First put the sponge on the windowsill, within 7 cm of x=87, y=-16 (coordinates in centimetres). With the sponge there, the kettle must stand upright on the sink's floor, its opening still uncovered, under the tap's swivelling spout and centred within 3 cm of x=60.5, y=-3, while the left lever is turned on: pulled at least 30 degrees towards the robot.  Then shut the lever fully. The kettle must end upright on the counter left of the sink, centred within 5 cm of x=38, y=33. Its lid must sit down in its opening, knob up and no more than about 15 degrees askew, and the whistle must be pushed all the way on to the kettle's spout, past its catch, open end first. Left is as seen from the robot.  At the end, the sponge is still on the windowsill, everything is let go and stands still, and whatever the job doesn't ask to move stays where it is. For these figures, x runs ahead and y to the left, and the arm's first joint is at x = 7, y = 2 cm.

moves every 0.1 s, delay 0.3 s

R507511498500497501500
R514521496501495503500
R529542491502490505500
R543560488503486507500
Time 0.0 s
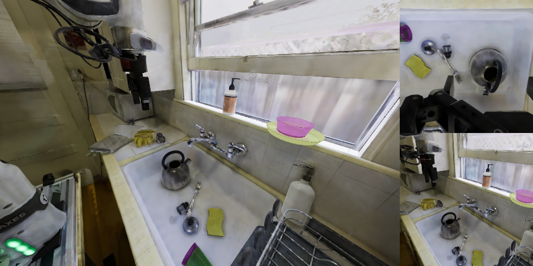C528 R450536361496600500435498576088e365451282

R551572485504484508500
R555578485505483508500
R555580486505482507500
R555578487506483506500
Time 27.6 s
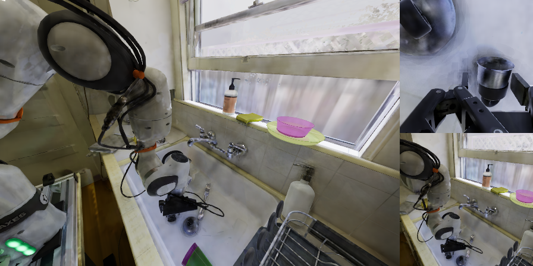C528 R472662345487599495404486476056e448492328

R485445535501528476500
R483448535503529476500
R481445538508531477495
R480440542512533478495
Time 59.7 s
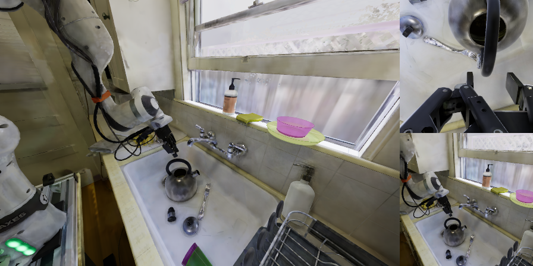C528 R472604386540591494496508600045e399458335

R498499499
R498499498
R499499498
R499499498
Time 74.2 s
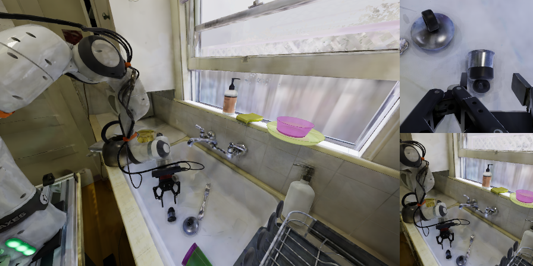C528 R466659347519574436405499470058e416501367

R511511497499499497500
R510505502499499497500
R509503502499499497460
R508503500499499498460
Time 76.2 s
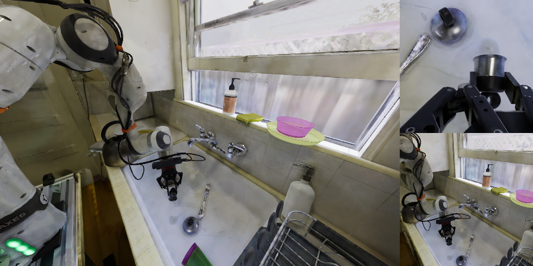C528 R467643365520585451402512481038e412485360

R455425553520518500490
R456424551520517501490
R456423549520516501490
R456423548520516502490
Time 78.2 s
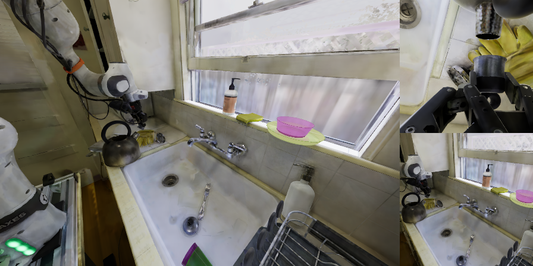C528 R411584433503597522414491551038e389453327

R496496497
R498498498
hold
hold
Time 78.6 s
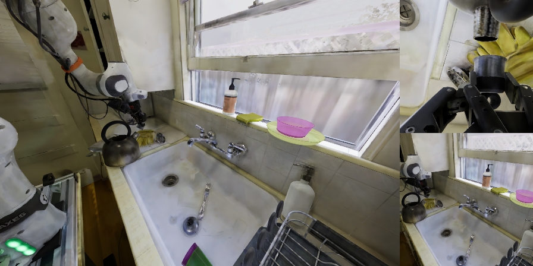C528 R410583432503597523415490552038e389452326

R501502501
R501501502
R501501502
R501501502
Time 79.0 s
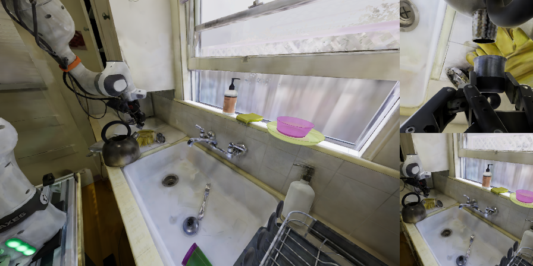C528 R410583432503597523415490552038e389452325

R501501502
R501501502
R501501502
R501501502
R501501502
R500501502
R500501502
R500501502
R500501502
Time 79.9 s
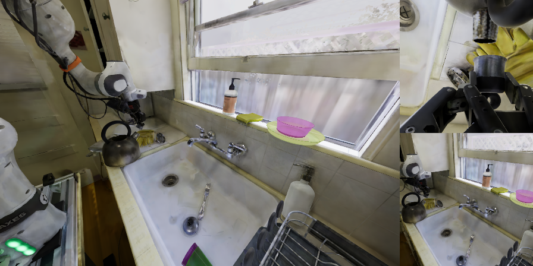C528 R410583432503597523415490551038e389452325

R499504497
R497506493
R495508490
R493510487
R494511488
R495512490
R497511494499501501490
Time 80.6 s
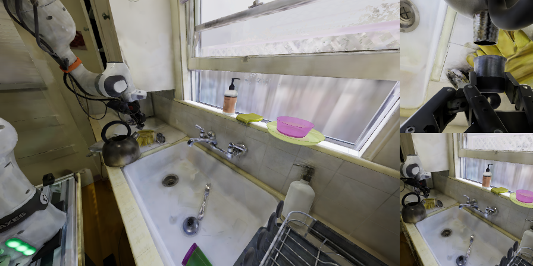C528 R409584431502597523415490551038e389452326

R499511496498501502490
R500511498495500504490
R501511500492500506490
R499511499488500509490
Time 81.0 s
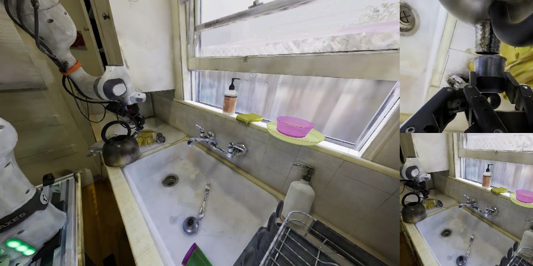C528 R408588429502598522415490551038e389453327

R499511498485500511490
R497514496485500512490
R496516494485500512490
R497514495489500508490
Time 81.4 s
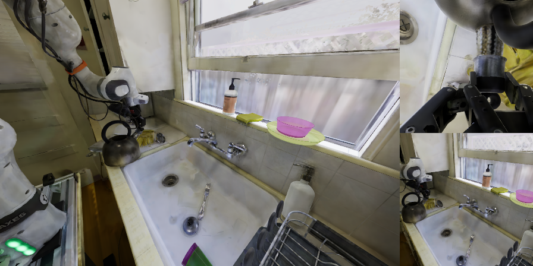C528 R408590429494599513416488553038e390454331

R498511497492499505490
R499508498495500502490
R498506497496500502490
R498506496497500501490
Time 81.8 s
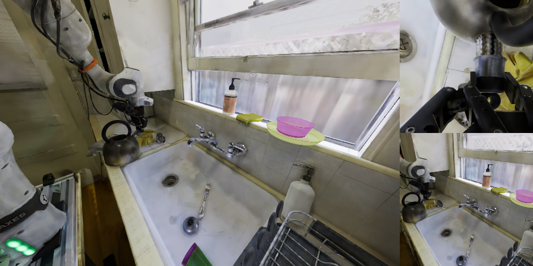C528 R408592428486599504417486554038e391456334

R498506496497500501490
R498506496497500501490
R498506496497500501490
R496509493497500501490
R493513490497500501490
R491517488497501501490
R489520485497501501490
R488524482497501501490
R486527480497501501490
R487526481497501501490
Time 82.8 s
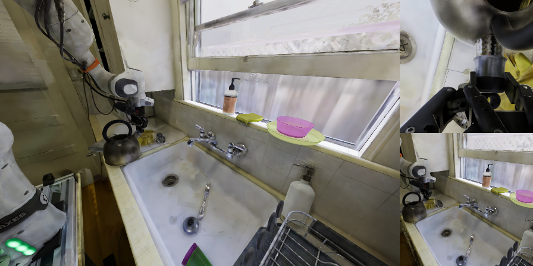C528 R408593428486599504416486553038e392456335

R500500500500500500490
hold
hold
hold
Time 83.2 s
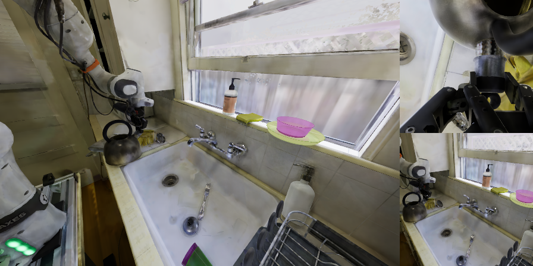C528 R407593428486599504416486553038e392456335

R499503499499501500490
R498506498498502501490
R497509497498503501490
R496512496497504501490
R494515495497504501490
R493518493497504501490
R492521492497504501490
R491523490497504501490
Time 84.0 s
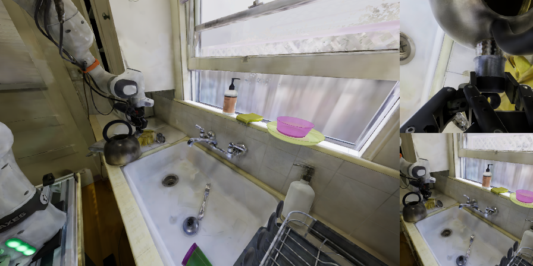C528 R407593428485599504417485553038e392456335

R491523490497504501490
R490523490496504501490
R490523490496503500490
R490523490496503500490
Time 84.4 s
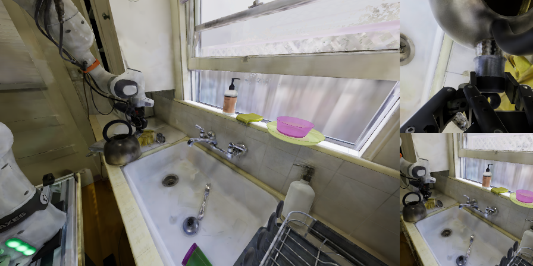C528 R407593428485599505417485554038e392456335

R490523490496503500490
R490523490496503500490
R490523490496503500490
R490523490496503500490
R495512495498502500490
R500500499500500500490
R500500499500500500517
R500501499500500500517
R500501499500500500517
R500501499500500500510
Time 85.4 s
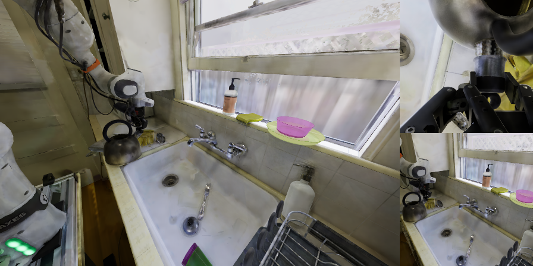C528 R407593428485599505417485554041e392456335

hold
hold
hold
hold
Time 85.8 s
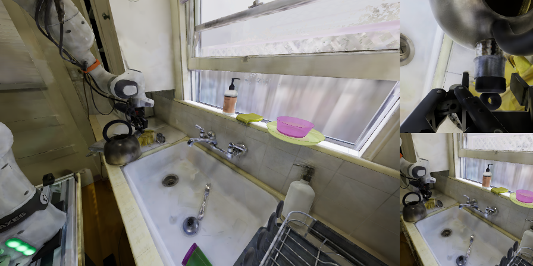C528 R407593428485599504417485554055e392456335

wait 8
R502484498498501500500
R505469497497501499500
R509450491495497497500
R513435483492494494500
R524443467487487489500
R534457453483481486500
R544488443480479485495
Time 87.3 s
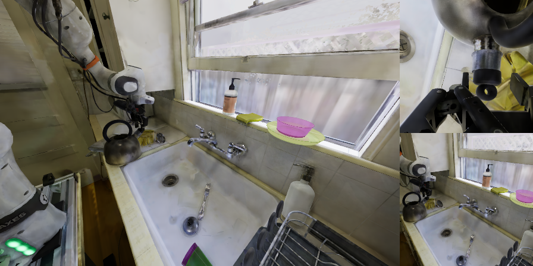C528 R409585429486599503415487551055e391455332

R551513440479479486495
R555532439478480488500
R556543439478481490500
R557548441477482491500
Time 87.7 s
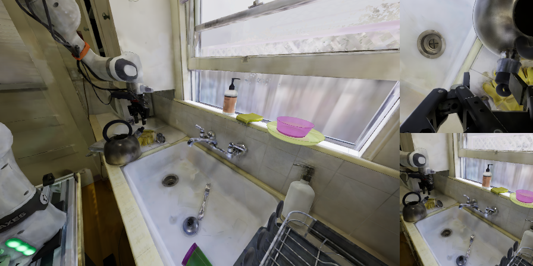C528 R419578417501599487406505533049e391453327

R557550444477482492500
R557550447478483493500
R557550449478483494500
R557550451479483494500
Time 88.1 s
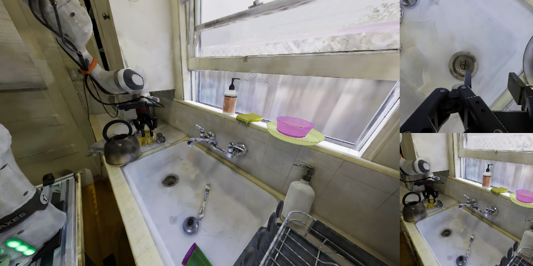C528 R434592399513594468402518511049e394456333

R558551453479483494500
R558551454479483495496
R559552455478483496500e525545544
R560552457478483496495e526551544
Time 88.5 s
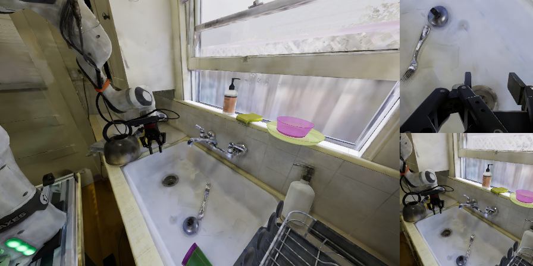C528 R449608383523584452403521490049e400463343

R561553457477483497500
R559555457477483498500
R558555457477482499500
R557555456477482500500
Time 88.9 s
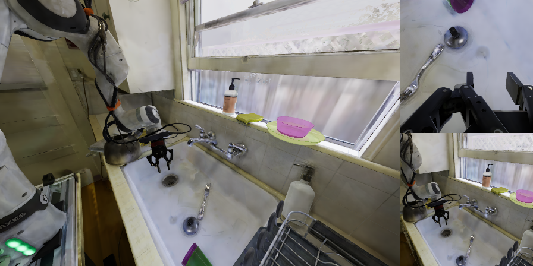C528 R462624367533572439406517470045e406476355

R557555455478482500500
R554547459483486499500
R551540463487489498500
R540522480492492497500
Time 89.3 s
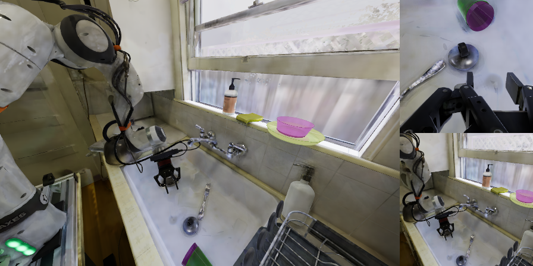C528 R475644349542557429413503451045e414495365

R531508494496494497500
R524497505498495496500
R521491509499496496500
R519489508499496496500
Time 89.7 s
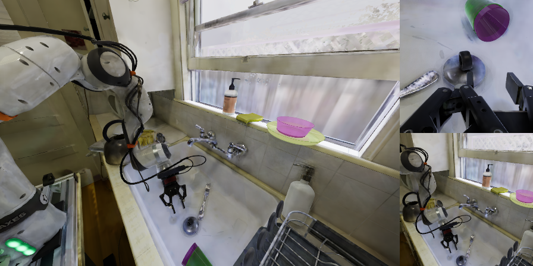C528 R481654339544552427415497447045e417507369

R518489506499497496500
R514490504499497496500
R509492502499498497500
R503494501
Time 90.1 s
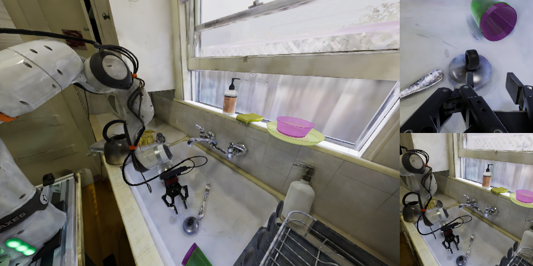C528 R485653341547551428417498445045e418508369

R500496500
R499497499
R498497498
R499498497
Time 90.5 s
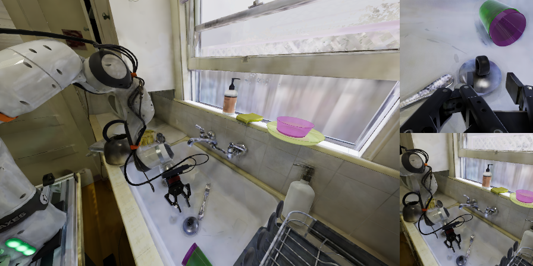C528 R487652342549550429418499443045e417508369

R499498498
R498499498
R498499499
R498499499
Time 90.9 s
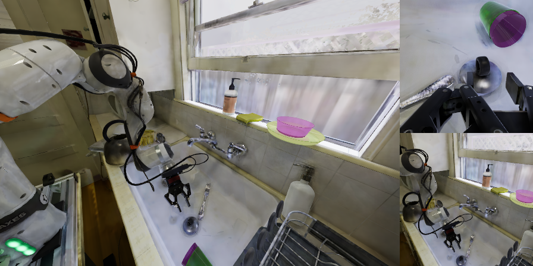C528 R487652342549550428418499443045e417508370

R498499499
hold
hold
hold
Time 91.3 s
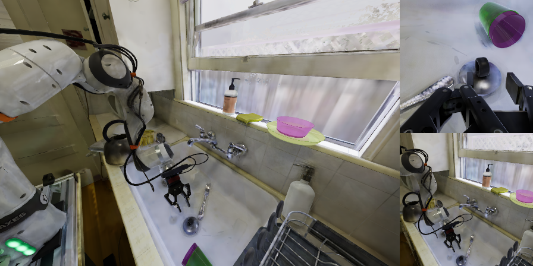C528 R487652342549549428417500444045e417508370

hold
hold
hold
hold
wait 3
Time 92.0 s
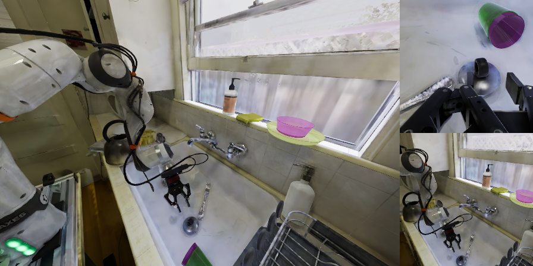C528 R487651342549550428417500444045e417508369

hold
R509509490500503500500
R518517479500506500500
R524525469500507500500
R530532462500506500500
R525530472501504500500
R518526486
R512519499
